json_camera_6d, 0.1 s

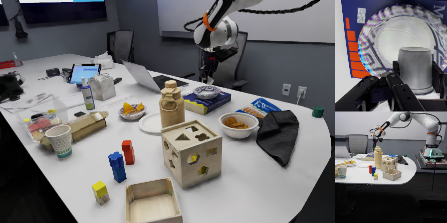R 209 -166 1112, 2 79 62, -69 45 -56, 40. Camera 481, -8 -90 -42
{"arm": {"position": [0.209, -0.166, 1.112], "rotation": [0.720, 0.419, -0.553, -0.693, 0.453, -0.561], "gripper": 0.040}}

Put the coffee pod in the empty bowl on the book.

{"arm": {"position": [0.207, -0.130, 1.150], "rotation": [0.705, 0.441, -0.556, -0.710, 0.435, -0.554], "gripper": 0.000}}
